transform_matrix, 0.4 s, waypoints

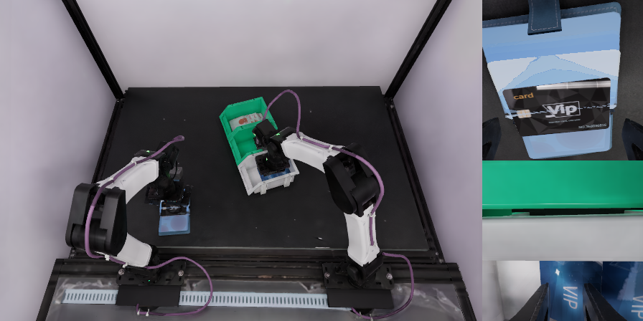R 344 -51 41, 16 13 -98, 33 -94 -8, 22. L 215 266 51, -5 -1 -100, -5 -100 1, 86. Camera -170 11 970, 51 3 -86, 2 -100 -2
right matrix: 0.932 0.328 0.156 0.344 0.309 -0.942 0.133 -0.051 0.190 -0.075 -0.979 0.041; gripper: 0.022
left matrix: 0.997 -0.051 -0.051 0.215 -0.052 -0.999 -0.009 0.266 -0.050 0.011 -0.999 0.051; gripper: 0.086

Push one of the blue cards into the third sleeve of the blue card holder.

right matrix: 0.923 0.347 0.166 0.347 0.337 -0.938 0.087 -0.060 0.186 -0.025 -0.982 0.039
left matrix: 0.577 -0.816 -0.029 0.228 -0.816 -0.577 0.007 0.268 -0.022 0.019 -1.000 0.054; gripper: 0.087
